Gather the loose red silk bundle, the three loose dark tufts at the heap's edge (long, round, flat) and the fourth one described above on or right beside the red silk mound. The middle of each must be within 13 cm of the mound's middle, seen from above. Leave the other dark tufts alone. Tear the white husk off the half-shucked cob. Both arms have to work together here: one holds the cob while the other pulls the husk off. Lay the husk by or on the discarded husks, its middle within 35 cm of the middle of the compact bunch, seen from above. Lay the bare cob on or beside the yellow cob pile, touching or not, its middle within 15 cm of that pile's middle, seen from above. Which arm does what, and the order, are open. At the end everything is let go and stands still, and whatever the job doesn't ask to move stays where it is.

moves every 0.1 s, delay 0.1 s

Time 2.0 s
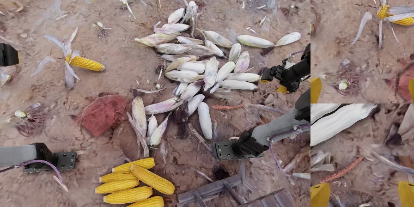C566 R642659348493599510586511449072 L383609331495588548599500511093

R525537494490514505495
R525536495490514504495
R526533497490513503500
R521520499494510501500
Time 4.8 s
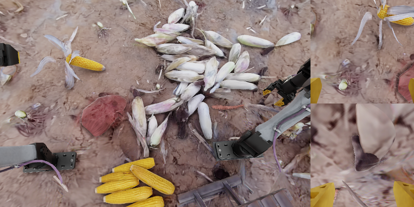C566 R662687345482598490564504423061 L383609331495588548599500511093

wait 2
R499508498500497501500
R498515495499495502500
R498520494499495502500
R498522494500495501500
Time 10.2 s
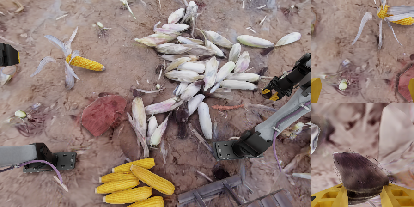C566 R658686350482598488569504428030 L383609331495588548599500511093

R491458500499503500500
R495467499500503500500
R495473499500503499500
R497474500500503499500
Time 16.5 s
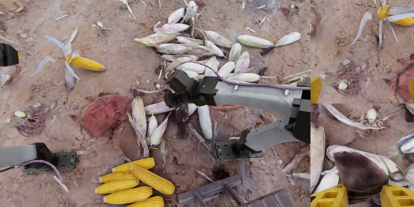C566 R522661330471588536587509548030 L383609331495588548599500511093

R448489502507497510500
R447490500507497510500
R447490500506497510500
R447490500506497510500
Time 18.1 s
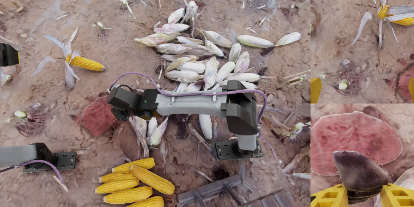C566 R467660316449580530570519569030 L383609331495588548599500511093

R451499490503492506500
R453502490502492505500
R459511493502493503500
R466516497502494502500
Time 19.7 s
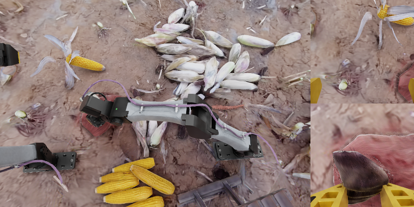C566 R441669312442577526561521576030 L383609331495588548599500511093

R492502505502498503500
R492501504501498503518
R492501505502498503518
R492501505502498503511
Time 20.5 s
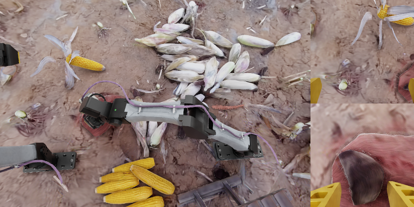C566 R440672311442578525560520577047 L383609331495588548599500511093

R496494502
R499496501
R501498501
R502499501
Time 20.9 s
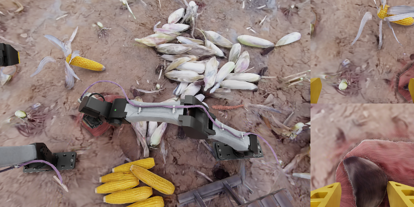C566 R438670312439575525559522578047 L383609331495588548599500511093

R502500501
R503500500
R503500500
R503500500
R502500500
R502499501
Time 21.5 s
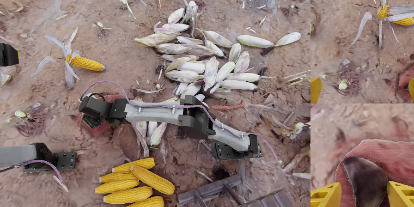C566 R438671312439575525559522578047 L383609331495588548599500511093

R501498501
R501498501
R501497501
R501497501
R505483499
R509469497
R509467497
R519460499500499500500
R528461500500498499500
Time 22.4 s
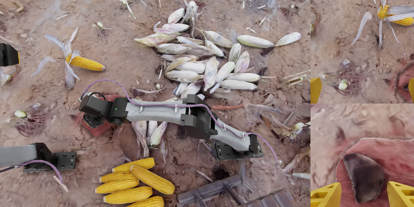C566 R440667311440576525559521578047 L383609331495588548599500511093

R539472503500496496500
R541479507500495496500
R542487509500494496500
R541492508501493496500
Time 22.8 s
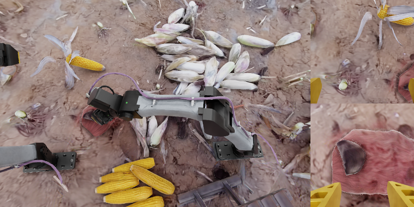C566 R452661313444579523559519579047 L383609331495588548599500511093

R537491506501492498500
R535487505501491499500
R533484506501491500500
R533484507501491500500
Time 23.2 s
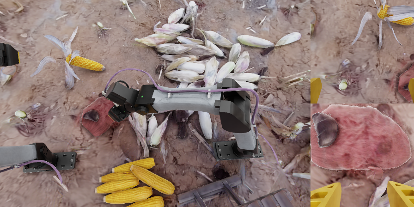C566 R467662316449584520556514581047 L383609331495588548599500511093

R534486506501491500500
R536489505501491499500
R536491505501491499500
R536491505501491498500
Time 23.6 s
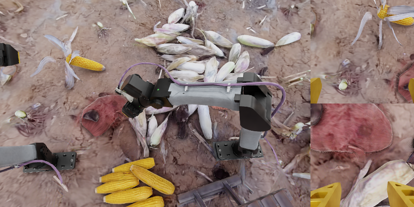C566 R481661319451586517552513584047 L383609331495588548599500511093

R537491505501491498500
R538492504501491497500
R541495503500491496500 L512505501500506502500
R542497502499490495500 L524511501501512504500
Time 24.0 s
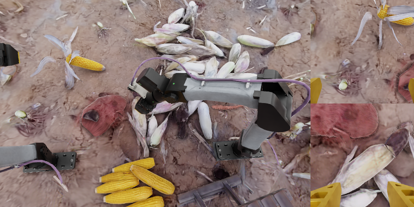C566 R493659322452586516548510587047 L383609331495588547599500511093

R544499502499490494500 L534516502501518507500
R545500500499490493500 L536513502504520509500
R545500499498490493500 L535508504507520510500
R546500498498490493500 L534508505507520510500
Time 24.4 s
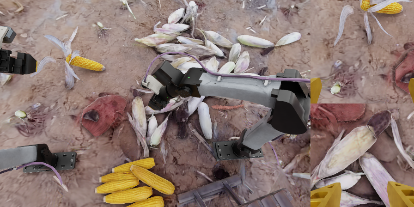C566 R506658326455588514543508590047 L395615331501590545600503492093

R546500498498490493500 L534509506507520510495
R547501498497490493500 L534510507507520510495
R546502497497490493500 L534511507507520510500
R547503496497490492500 L534510507507520509500
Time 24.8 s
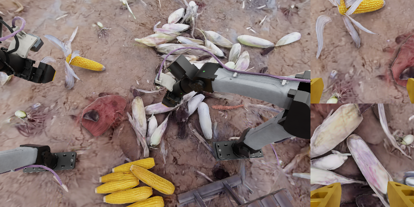C566 R520658329459590513539505592047 L408621332505589545594511469089

R547504495496489492500 L534510508508520509500
R547504494496489492500 L534510508508520509500
R547505494496489493500 L534511509507520509500
R547506492496489493500 L535512510507520508500
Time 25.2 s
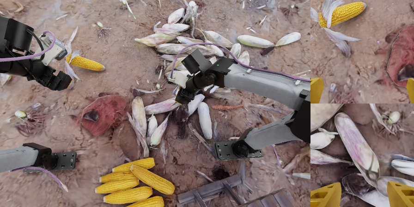C566 R533658333464592511535502594047 L420626333508589546584518449089

R546506491495488493500 L534516514506521509495
R545507491495488493500 L534521516505522510495
R545508490495488493500 L532523520505523510500
R545509488495488493500 L530522522506524510500
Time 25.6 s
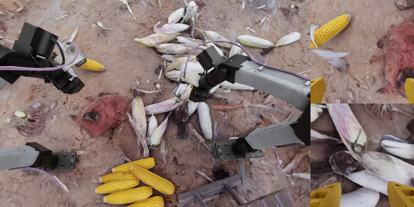C566 R548660335469594510529499596047 L431631335512588545569526432084

R545509487495489494500 L524521524504522513500
R544509488494489494500 L520520525501520516500
R543509488494489494496 L515519526499518519500
R542510488494488494500 L512512529499516521500
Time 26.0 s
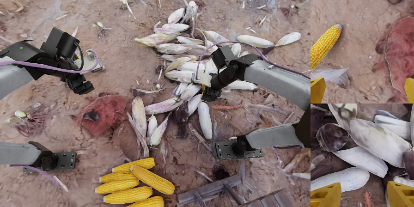C566 R562662337474596509524497597047 L439641341510591540549531418084

R542512486494488494500 L506509529498514522500
R543513485494488494500 L501511527496514524500
R543513485494488493500 L493516525494513526494
R543514486494488493500 L489518524492513527495
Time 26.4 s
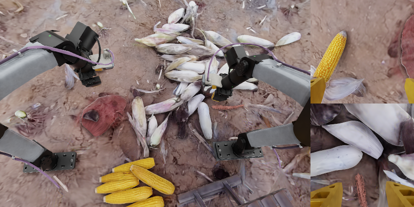C566 R575665338478597508518496598044 L443645352498593537531536412083

R542516485493488493500 L487519525492514528500
R542518485493489493500 L486519527491514528500
R541521484492489493500 L483519526491513528500
R541522485491489493500 L482519526490513529500
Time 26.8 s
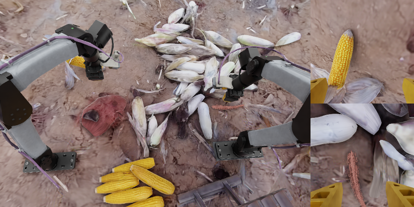C566 R589669338483598508512494599044 L443652362482593533511535407080

R540522487492489493500 L479520525491511526500
R540521489494489494500 L477520526492509523500
R526516490494490496500 L478514515493506517500
R523515490494491496500 L478512514495504512495
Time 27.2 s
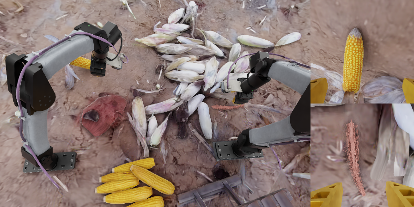C566 R603674338489599505506495600044 L442659372467589530496531405080

R520514491494491497500 L480510513496503509495
R522514491494493497500 L483512516497502507500
R517513490494495498500 L486511513497501506500
R513511490494495498500 L488511511498501505500
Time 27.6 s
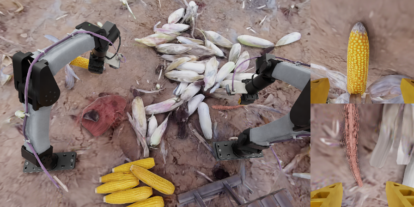C566 R610677338493600505501495600044 L438663377463588529492528404075

R510511489493495499500 L491509511499501504500
R510511488493496499500 L491508512500501503500
R508511488492496500500 L491508512500501503500
R507510489493496500500 L491508511499501503500
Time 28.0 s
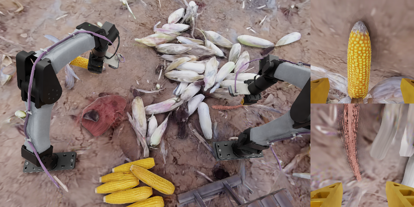C566 R614678338495600506498494600044 L436665379462588528491526404075

R506510489493497500500 L492508511499501503500
R507509489493497500500 L493509511499501503500
R505509489493498500500 L493508509499500503500
R502508489493498501500 L494506507499500503500
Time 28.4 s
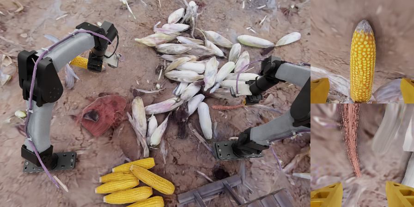C566 R617679338497600506496494600044 L435667381462588528491526404075

R500507489493498501500 L495504505500500503500
R499506489493499501500 L495503503500500503500
R498506489493499502500 L495503502499500503500
R498506489493499502500 L495503502499500503500
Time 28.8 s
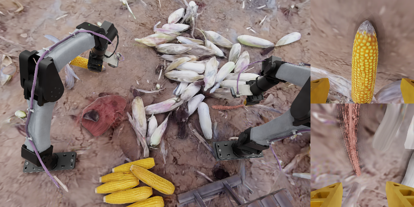C566 R618680338497600506495494600044 L435667382462588528491527404075

R498506489493499502500 L495503502499500503500
R498505490494499502500 L496503501
R498502491495500501500 L497501500
R498500492496500501500
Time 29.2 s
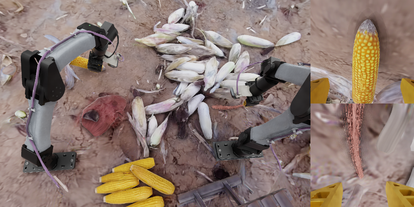C566 R618681337496600503494497600044 L434668383461588528491526404075

R498499494497500501500
R498499496
hold
hold
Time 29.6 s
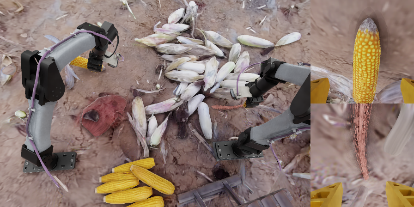C566 R617681335496600500494500600044 L434668383460587528490527404075

hold
R500499502
R500499502
R500499502
R500499502
R500500502
R500500502
R500499502
R502509502 L497506501
R502518501 L493513504500501500500
R503525501 L490519506
R503528500 L489524507500502500500
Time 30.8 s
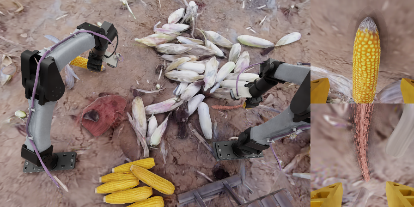C566 R617683335495600498494501600044 L432669383460587528490526404075

R502527500 L491524507
R502526501 L494523508
R502525501503499499500 L496522508
R501525501 L496521508
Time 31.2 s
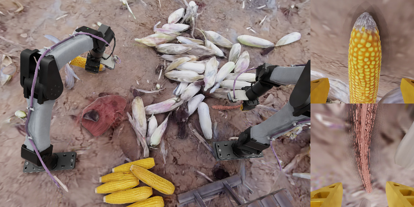C566 R617690335495600498494502600044 L429674384459587527489525404075

R501523501 L495521507
R501521501 L495521506
R500518501 L495522505
R500516500 L495522505
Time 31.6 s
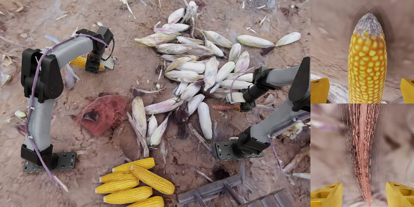C566 R617696335495600498494502600044 L427678386459587527489525404075

R500514500 L495522506
R499512499 L495522506
R499511498 L498517504
R499509497 L500513502
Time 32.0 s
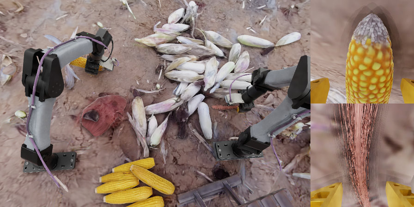C566 R618699336496600499494500600044 L425682388459587528489525404075

R499509496 L501510501
R499508496 L502509500
R498508496 L501509499
R498507495 L501509499
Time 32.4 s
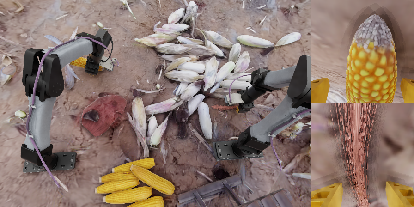C566 R618699336496600500494500600044 L425683388459587528489526404075

R498507495500499500495 L501507499500501499460
R498507495500499500495 L502503501500500498460
R498507495499499500494 L502501501500500498460
R498507494499500500494 L502501501500500498460
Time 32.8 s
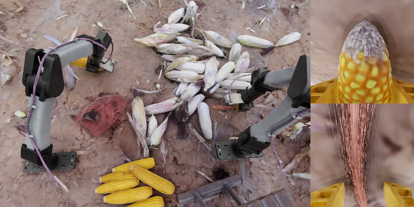C566 R618700336496600501494499600039 L424685388459587528488525404048

R498507494499500500494 L502500501500500498460
R498506492498500500494 L502500501500500499460
R497506491498500500494 L502500501
R498506491497500500494 L502500501
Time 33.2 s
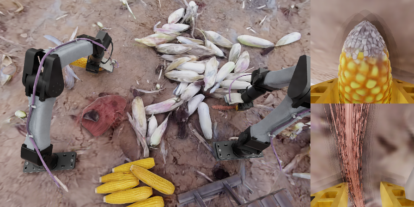C566 R618700337495600503493497600030 L424685388459587528488525404048

R498506489497500500494 L502500501
R498506488496500500494 L502500501
R498506487496500500494 L502500501
R498506488495500500494
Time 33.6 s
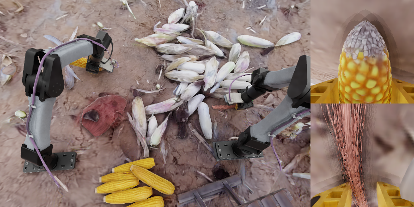C566 R618700338495600504493496600022 L424685388459587528488525404048

R497506488495500500494
R498505488495500500494
R498505488496500500494
R498505488495500500494
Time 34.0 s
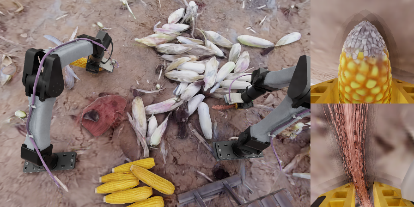C566 R618700338496600504493496600015 L424685388459587528488525404048

R497505488495500500495
R497505488496500501495
R498505488496500501495
R497505488495500501500
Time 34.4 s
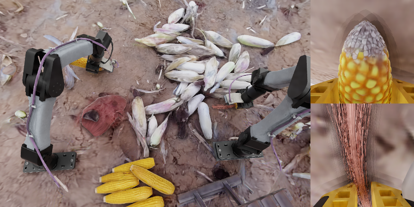C566 R618700338496600504493496600011 L424685388459587527488525404048

R497505488495500501507
R497499488495501501500 L499485500502501499490
R497493488495501501500 L497470499503501499490
R497492488495501501500 L497468498503501499490
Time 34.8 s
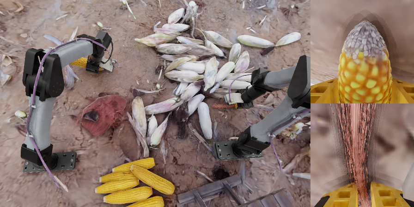C566 R618700338496600504493496600010 L424685388459587527488525404048

R497486492495501501500 L494455493504501499490
R497479497496501501500 L491442488506502499490
R498473502497501501500 L488432484507502501490
R504458511 L481421476509502503490
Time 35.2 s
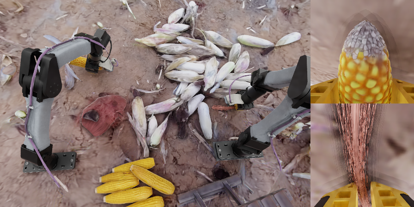C566 R617699335495600498493501600010 L426682386464589528489525404048

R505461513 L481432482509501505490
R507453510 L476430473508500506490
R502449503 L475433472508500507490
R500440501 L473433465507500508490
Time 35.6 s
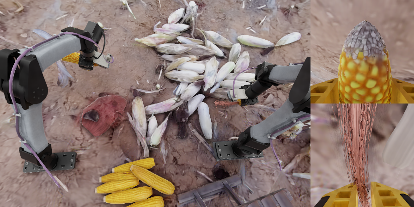C566 R619690338495600499493500600010 L425667381468589533488531406048

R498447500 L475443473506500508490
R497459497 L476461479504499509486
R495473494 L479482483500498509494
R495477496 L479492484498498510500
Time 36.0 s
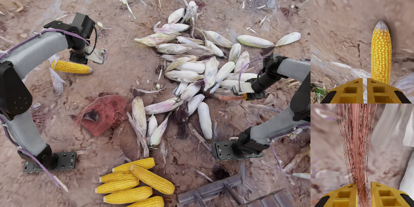C566 R619678339496600500493500600010 L423654377470586541487538409000

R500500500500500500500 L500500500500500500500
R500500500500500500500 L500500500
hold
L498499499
